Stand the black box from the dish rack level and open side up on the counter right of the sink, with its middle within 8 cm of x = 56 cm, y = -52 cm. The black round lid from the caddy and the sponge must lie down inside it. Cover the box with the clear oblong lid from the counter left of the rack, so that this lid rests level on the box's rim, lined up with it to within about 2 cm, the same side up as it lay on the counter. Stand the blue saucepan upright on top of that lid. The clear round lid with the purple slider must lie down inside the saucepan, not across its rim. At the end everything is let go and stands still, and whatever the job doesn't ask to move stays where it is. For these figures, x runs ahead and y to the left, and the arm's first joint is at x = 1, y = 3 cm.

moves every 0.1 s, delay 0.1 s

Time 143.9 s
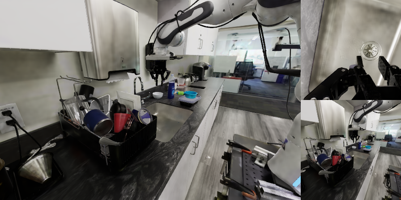C520 R513547439499600491406503535032e608457373

R466483399501506490500e482486460
R476482402503505490500e487487459
R486483410503506491500e492488462
R490484411502506491500e493490464
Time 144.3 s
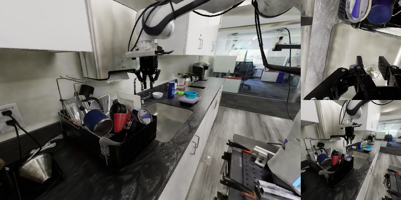C520 R498543403507599491407510537032e601453360

R494486420503506492500e495491468
R499488444503505494500e498493476
R504492472502505496500e500496486
R507495493501504497500
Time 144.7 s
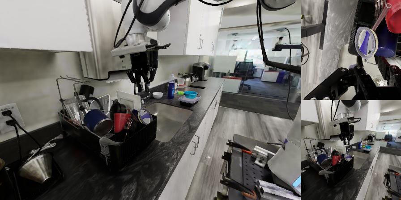C520 R493540379512599493409513539032e600451352

R508497503500504497500
R506497503500504497500
R505497500500503497500
R504496498500502497500
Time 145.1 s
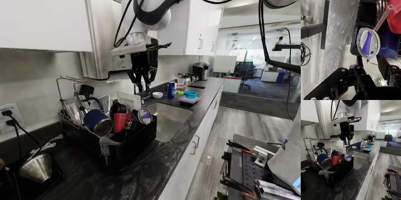C520 R494539379512599494410514540032e600450351

R502496498
R500496499
R498496500
R497497500
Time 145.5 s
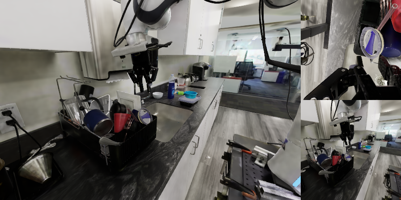C520 R496539378514599494410516542032e600450350

R497498501
R498500501
R498501501
R498502501
